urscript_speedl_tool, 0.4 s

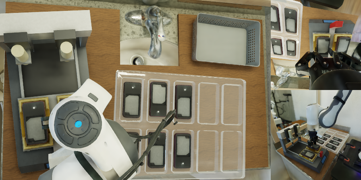R 11 762 -23, -1 100 -1, -99 -1 -12, 54. Camera 868, 23 97 7, 97 -23 0

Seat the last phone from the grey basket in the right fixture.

speedl(in_tool([-0.002, 0.000, 0.021, 0.00, 0.00, 0.00]), a=5)
rq_move(213)
